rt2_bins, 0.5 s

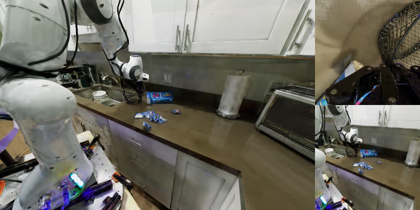R 573 332 88, 19 22 -96, -7 98 21, 4. Camera 51 -422 448, 63 63 -45, 71 -70 1

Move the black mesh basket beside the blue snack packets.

0 130 113 188 128 128 128 255
